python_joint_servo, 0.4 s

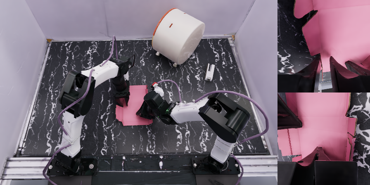R joints 50 101 42 14 5 59, 255 21 18, 53 49 -69, 1 -82 -57, 0. L joints -28 124 91 -58 9 -28, 308 93 18, -7 -15 -99, 1 -99 15, 20. Camera -183 21 946, 51 0 -86, -1 -100 0
right.servo_j([0.880, 1.759, 0.739, 0.246, 0.094, 1.027])
right.gripper.move(0.000)
left.servo_j([-0.483, 2.168, 1.594, -1.004, 0.166, -0.491])
left.gripper.move(0.020)

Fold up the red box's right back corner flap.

right.servo_j([0.884, 1.762, 0.741, 0.213, 0.118, 1.022])
left.servo_j([-0.481, 2.171, 1.621, -1.032, 0.101, -0.505])
left.gripper.move(0.008)
